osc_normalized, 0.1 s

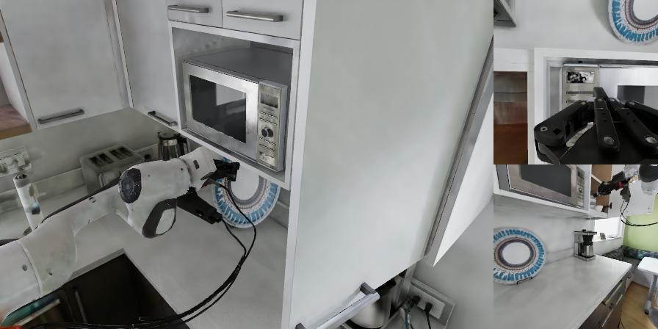R 575 67 583, 95 14 -28, -15 99 -1, 0. Camera 21 -594 1058, 59 65 -48, 74 -67 0

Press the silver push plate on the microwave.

[0.000, 0.000, 0.000, 0.000, 0.000, 0.000, 0.99]
